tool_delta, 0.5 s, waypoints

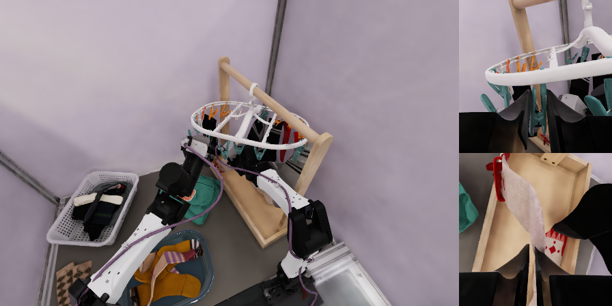R 38 720 586, -36 60 72, 70 -34 63, 4. L -73 448 477, 32 -32 89, 94 20 -27, 17. Camera 916, 0 73 68, 100 0 0

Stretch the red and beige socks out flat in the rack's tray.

R497484490494501555496 L500500500500500500495
